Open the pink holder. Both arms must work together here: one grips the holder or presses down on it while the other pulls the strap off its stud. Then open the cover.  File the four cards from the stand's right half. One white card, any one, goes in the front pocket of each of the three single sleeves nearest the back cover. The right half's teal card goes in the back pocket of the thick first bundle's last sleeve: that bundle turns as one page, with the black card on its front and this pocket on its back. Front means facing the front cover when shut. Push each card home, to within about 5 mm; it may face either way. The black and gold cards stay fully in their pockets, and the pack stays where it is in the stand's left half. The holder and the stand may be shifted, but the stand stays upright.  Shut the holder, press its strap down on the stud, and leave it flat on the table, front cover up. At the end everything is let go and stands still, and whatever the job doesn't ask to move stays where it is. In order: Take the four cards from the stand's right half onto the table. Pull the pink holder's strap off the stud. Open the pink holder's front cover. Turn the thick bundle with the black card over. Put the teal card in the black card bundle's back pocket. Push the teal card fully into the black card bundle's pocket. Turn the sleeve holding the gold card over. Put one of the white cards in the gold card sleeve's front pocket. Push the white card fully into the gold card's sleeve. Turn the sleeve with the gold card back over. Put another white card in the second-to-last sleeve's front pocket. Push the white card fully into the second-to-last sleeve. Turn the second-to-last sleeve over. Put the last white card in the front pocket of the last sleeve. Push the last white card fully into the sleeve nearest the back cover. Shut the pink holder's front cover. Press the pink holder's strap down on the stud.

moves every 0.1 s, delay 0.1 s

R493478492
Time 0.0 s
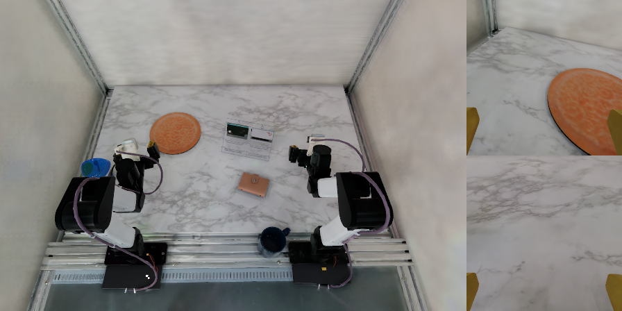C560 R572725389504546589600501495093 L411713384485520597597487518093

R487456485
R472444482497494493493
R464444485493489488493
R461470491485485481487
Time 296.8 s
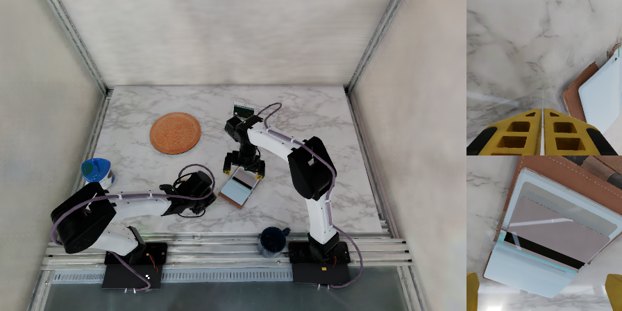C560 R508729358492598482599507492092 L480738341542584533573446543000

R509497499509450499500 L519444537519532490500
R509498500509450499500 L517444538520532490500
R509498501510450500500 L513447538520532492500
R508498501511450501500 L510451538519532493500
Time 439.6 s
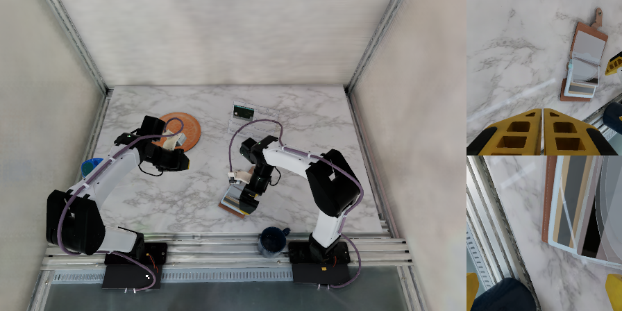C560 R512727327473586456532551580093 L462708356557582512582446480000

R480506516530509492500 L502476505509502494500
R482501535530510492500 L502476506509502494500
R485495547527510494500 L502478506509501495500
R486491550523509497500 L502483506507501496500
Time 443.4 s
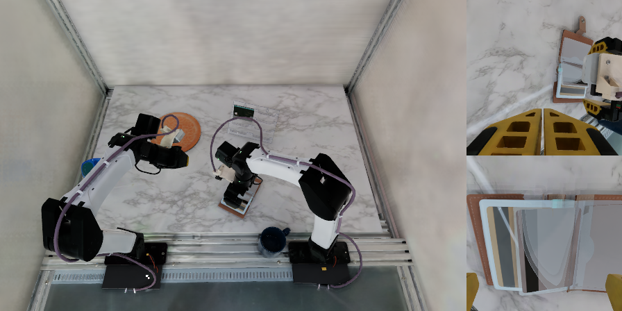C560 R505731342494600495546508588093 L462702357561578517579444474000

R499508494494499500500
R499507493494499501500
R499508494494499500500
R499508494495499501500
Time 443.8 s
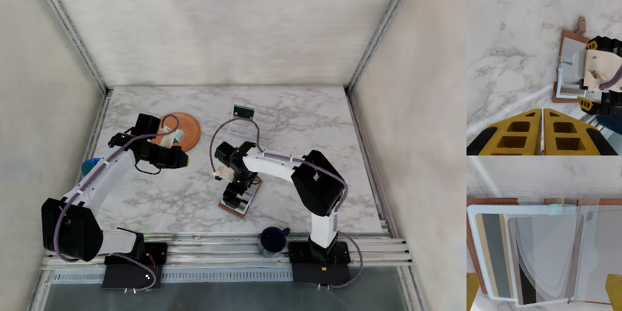C560 R505734342495599491547510588093 L462702357561578517579444474000

R498509494496499501500
R498508494497499501500
R499507493497499501500
R501506492497499501500
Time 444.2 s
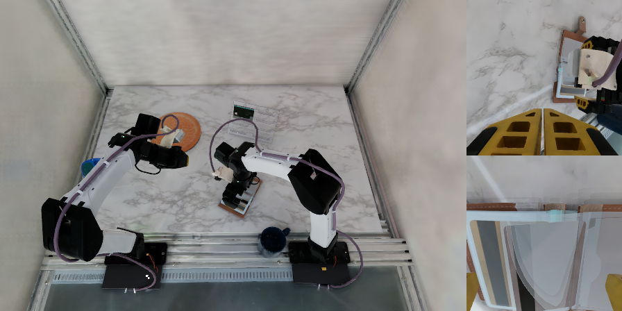C560 R504736343495599490547511588093 L462702357561578517579444474000

R501505492497499500500
R502505491496499500500
R503505490496499500500
R503505490496499500500
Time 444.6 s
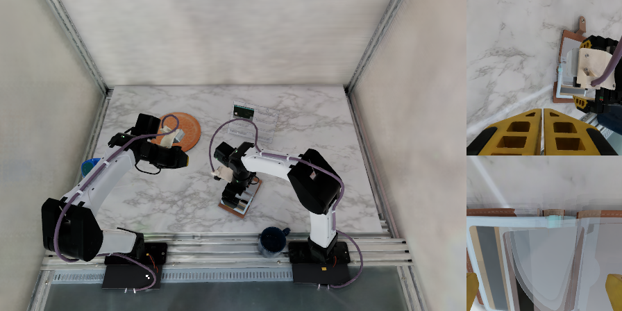C560 R504736343494599490547511588093 L462702357561578517579444474000

R504505491497499499500
R504504492497499499500
R503502495
R502501497
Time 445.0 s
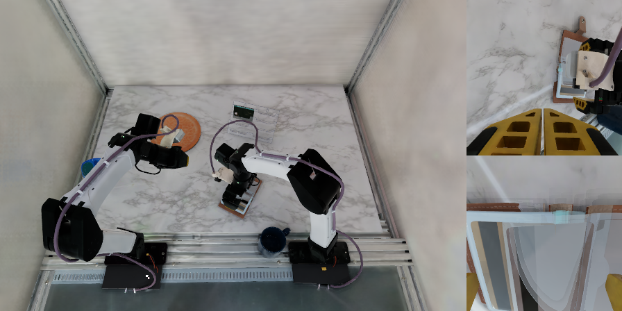C560 R504737341494599488547513587093 L462702357561578517579444474000

R501501498
R502501498
R501500498
R502500499
R502500499
hold
hold
R501500498
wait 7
R500500496
R498500492
R496498489
R494497487
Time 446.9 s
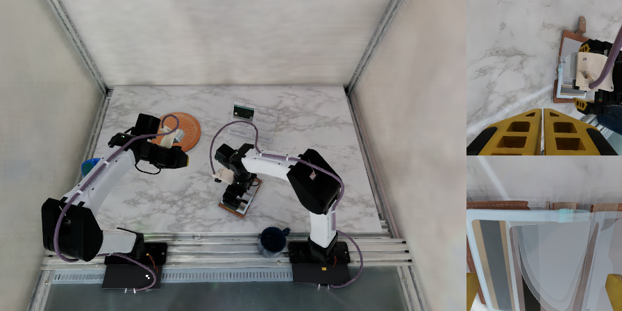C560 R504737341494599488546514588093 L462702357561578517579444474000

R493496484
R493495484
R494494486
R493492489
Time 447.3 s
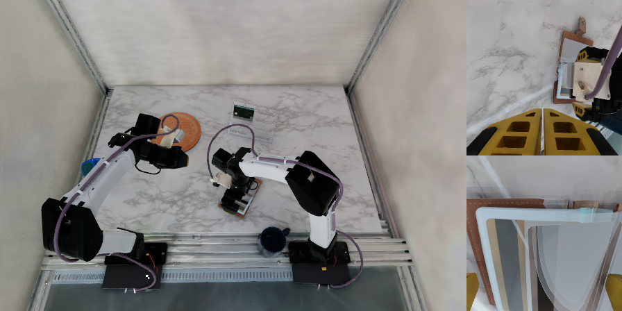C560 R503738338496599488545513588093 L462702357561578517579444474000

R492492488
R491491486
R491491487
R492491489499501503500
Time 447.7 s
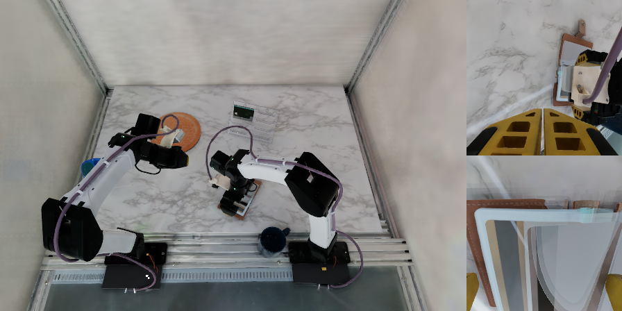C560 R503738336497599488546512588093 L462702357561578517579444474000

R493491491499501503500
R494491492499501503500
R494491492499501503500
R494491493499501503500
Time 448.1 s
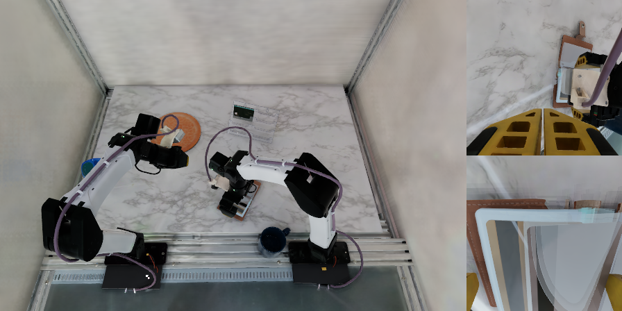C560 R502738335497599488546512588093 L462702357561578517579444474000

R494491493499500503500
R495491494499500503500
R496492498500501503500
R498493502502501502500
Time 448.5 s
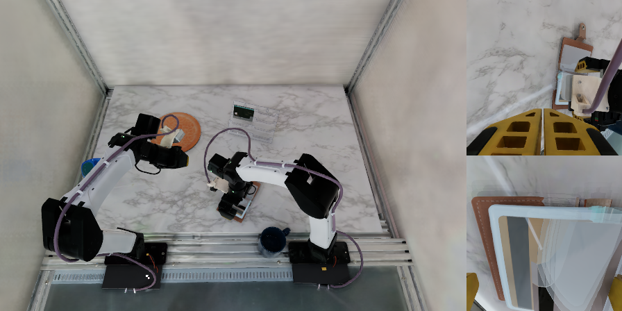C560 R501737333496599486546514588093 L462702357561578517579444474000

R499496505
R500499505
R500501504
R500501504
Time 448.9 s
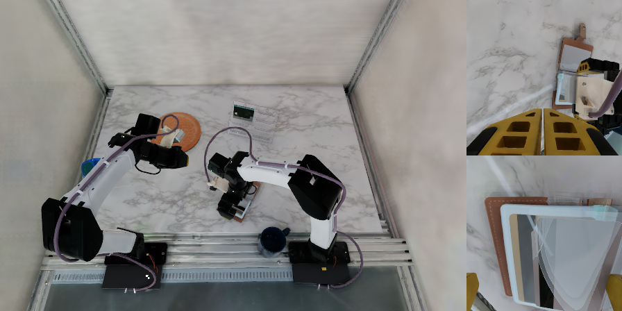C560 R501736332494599486546515587093 L462702357561578517579444474000

R500501504
R500501504
R500501504
R500501503
R499500503
R499500502
hold
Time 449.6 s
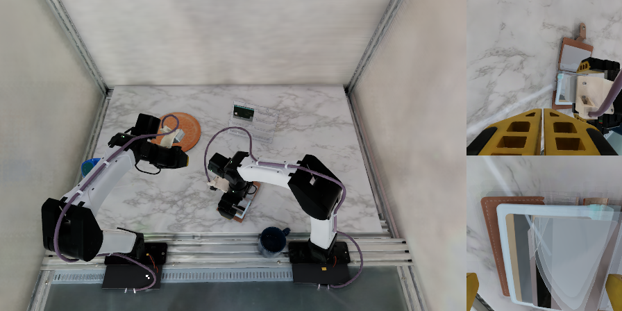C560 R501736333495599487546514588093 L462702357561578517579444474000

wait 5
R498500499
R497500496
R496500494500500501491
R495500492500500501491
R496500494500500501495
R498500496
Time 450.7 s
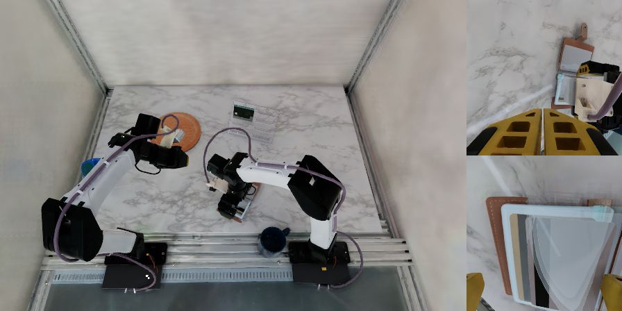C560 R500736332495599488546513588085 L462702357561578517579444474000

R499500497
R499500497
R499500497
R499500498
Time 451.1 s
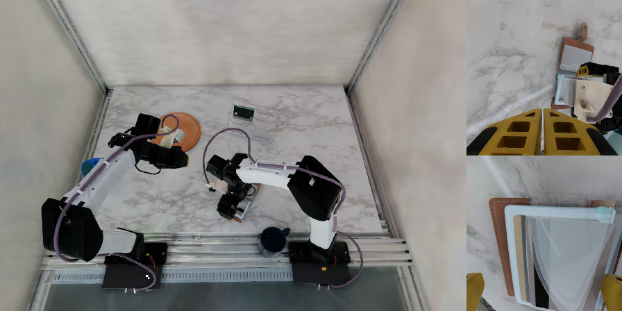C560 R500736332495599488546513588085 L462702357561578517579444474000

R499499498
hold
hold
hold
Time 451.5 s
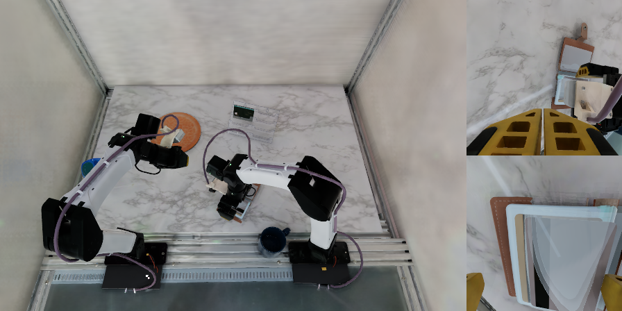C560 R500736331495599488546513588085 L462702357561578517579444474000

hold
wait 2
R498500497
R497500494
R497500494
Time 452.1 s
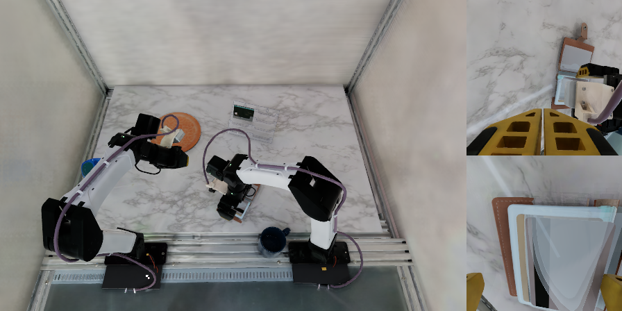C560 R500736331495599488546513588085 L462702357561578517579444474000

R498500496
R502491503501501501500
R505483509502501502500
R511472518508501504508
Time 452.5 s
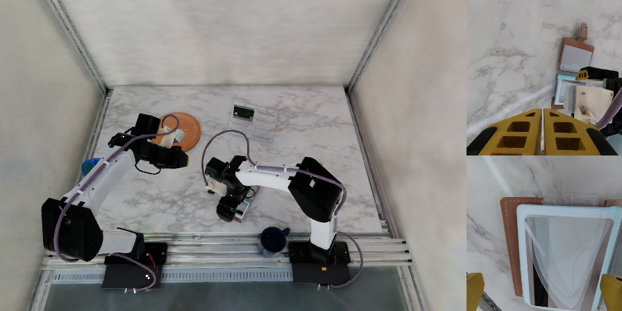C560 R499735330494599488546513588085 L462702357561578517579444474000

R518466525513501505508
R519475522511500502505
R516489515507499498500
R511502508502498495500
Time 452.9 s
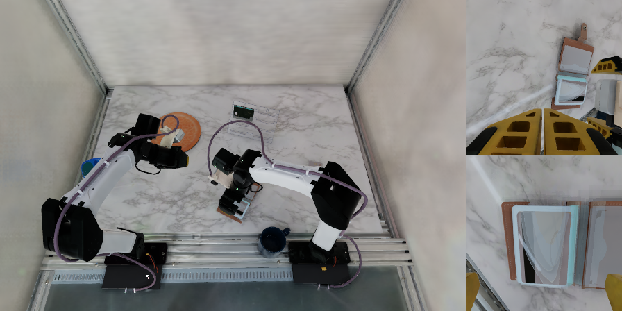C560 R500725335484599498547509588092 L462702357561578517579444474000

R510507504500499494500
R510507504500499494500
R510507504500499494500
R509507503500499495500
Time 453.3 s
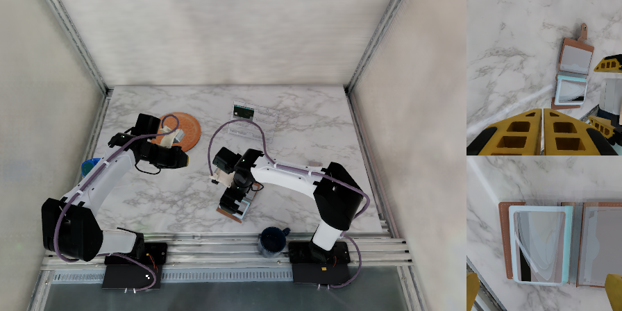C560 R501724336485599500546507589092 L462702357561578517579444474000

R507506502499500496500
R504505501
R502503500
hold
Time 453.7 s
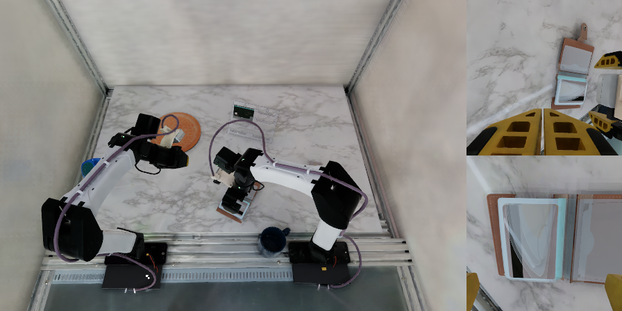C560 R503726336489599500546506589092 L462702357561578517579444474000

hold
R498499500
R498499500
R498499500
R498499500
R498499500
R498499500
R498499500
hold
R498499501
R498499501
R498499501
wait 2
R523500511501497499500
R548502520501494498500
R570504527501492497500
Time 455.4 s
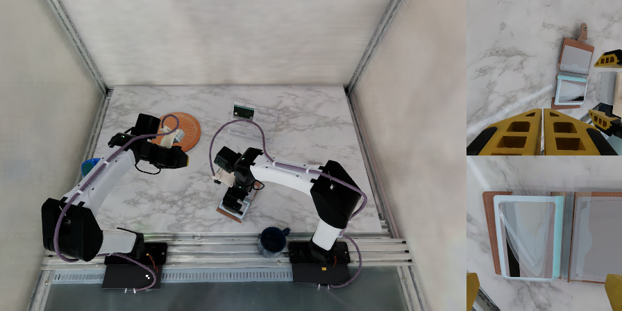C560 R506726338490599499546505589092 L462702357561578517579444474000

R580503525501489497500
R578499523502485498500
R576499521502483498500
R577502519501482497500
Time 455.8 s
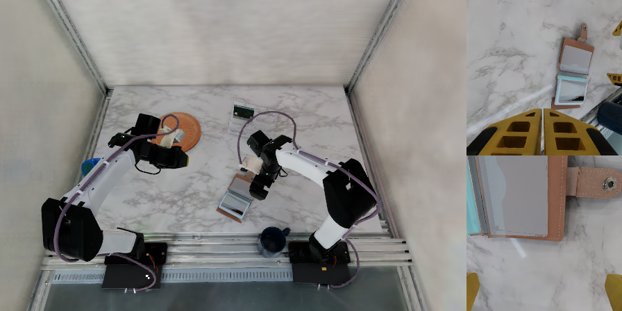C560 R529728350492600500545504589092 L462702357561578517579444474000

R577503517500481496500
R577504516500480495500
R576504515499480495500
R574506517499480495500
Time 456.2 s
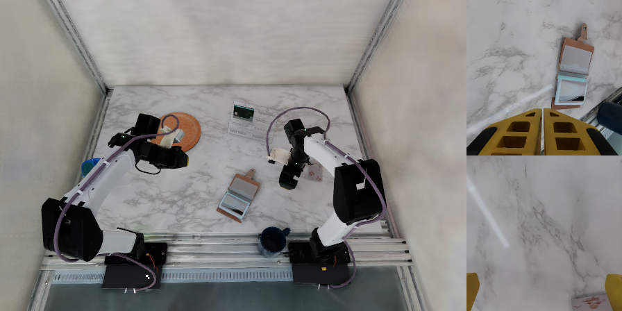C560 R555728360495600501537500593092 L462702357561578517579444474000

R573506520498481495500
R563509519499482496500
R554513515499484497500
R537520506499486498500
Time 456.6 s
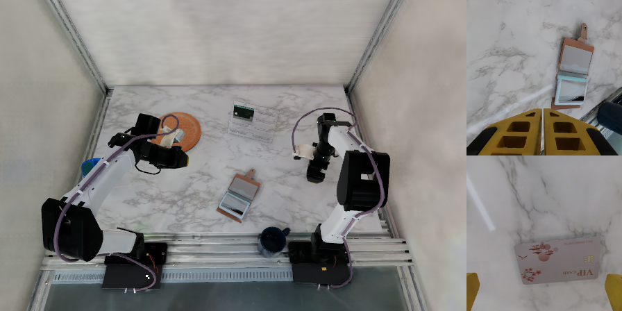C560 R578731367499600499528501596092 L462702357561578517579444474000

R527525505501489499500
R514518504502492499500
R507512502502494500500
R502509497500496500500
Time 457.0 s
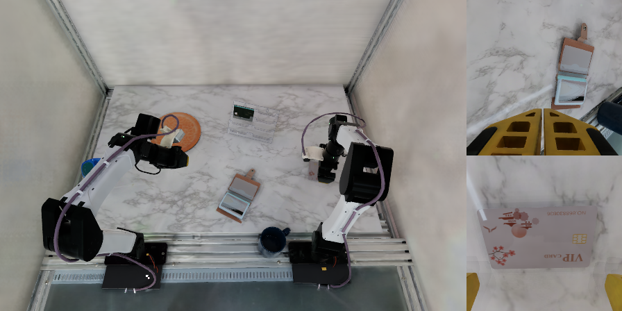C560 R587736369500600500520500598092 L462702357561578517579444474000

R500508494
R500508493
R500508493
R500507494
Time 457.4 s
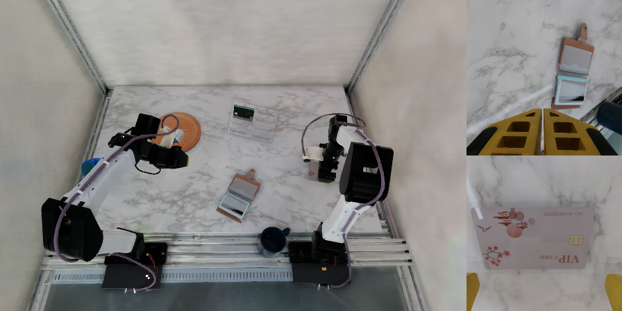C560 R587736370500600500518500598092 L462702357561578517579444474000

R500504497
R500502498
hold
hold
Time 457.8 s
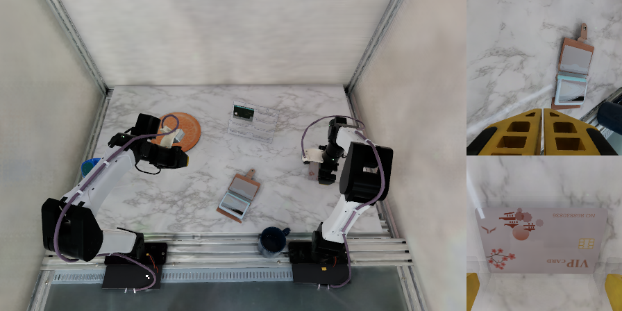C560 R587738368500600499517501599092 L462702357561578517579444474000

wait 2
R500502499
R501505499500501500500
R501507499
R501507500
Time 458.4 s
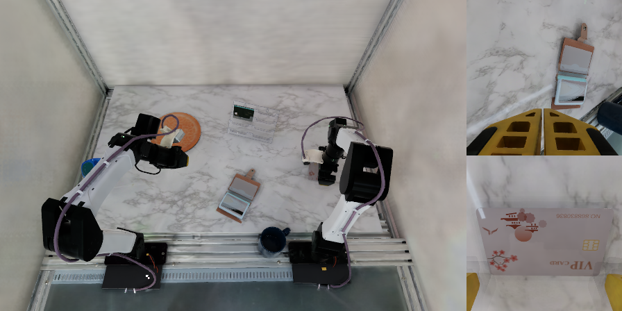C560 R587739368500600499517501598092 L462702357561578517579444474000

R500505501
R500503501
hold
hold
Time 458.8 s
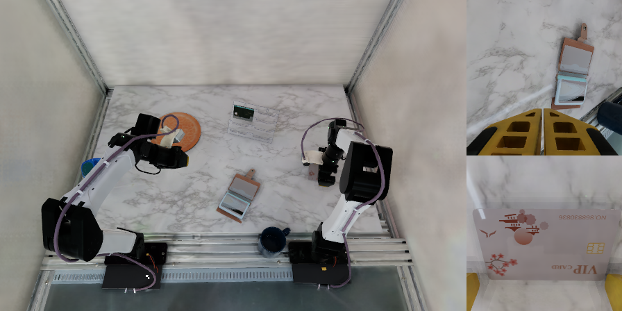C560 R587740368500600499518501598092 L462702357561578517579444474000

hold
hold
hold
hold
R500501500501501500500
R500502501
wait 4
R500501500
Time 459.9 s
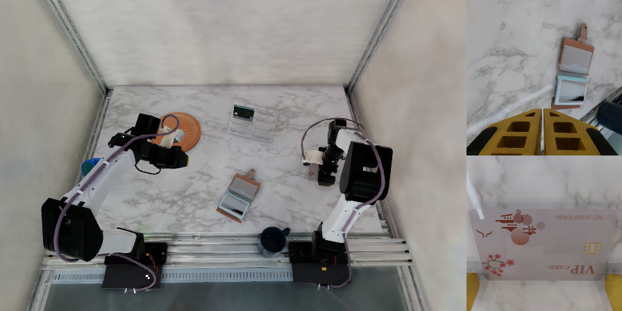C560 R587740368500600500518500598092 L462702357561578517579444474000

hold
R500501500501501500495
R500501500501501500495
R499501499501501500495
R499501499501501500495
R500501499501501500495
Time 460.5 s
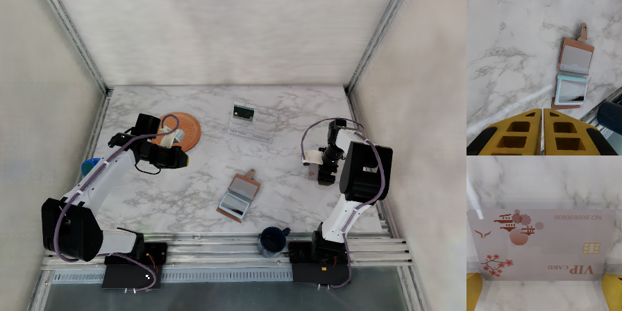C560 R587740368500600500518500598086 L462702357561578517579444474000

hold
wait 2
R499501499500501500495
R499501499500501500508
R500500499
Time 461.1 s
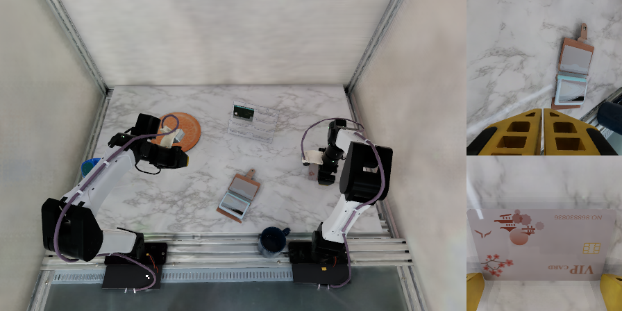C560 R587740368500600500518500598085 L462702357561578517579444474000

R500501499
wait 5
R500498500
R500495500
R500491500
R500486500
R500476500
R500465500
R500466500
